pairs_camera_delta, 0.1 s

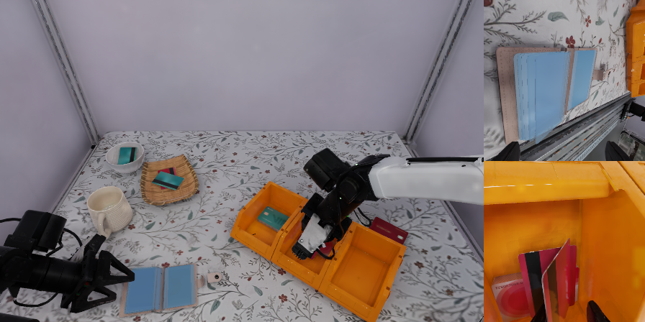R 167 171 734, -24 60 77, -76 -61 23, 29. L -252 258 625, 72 40 57, 65 -69 -34, 69. Camera 668, -2 -76 -65

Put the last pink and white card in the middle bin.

R: position x=+1 y=-3 z=-2 rotation rx=-0.3 ry=-0.1 rz=+0.1 grip=+1 | L: position x=+0 y=+0 z=+0 rotation rx=+0.1 ry=+0.0 rz=+0.0 grip=+1
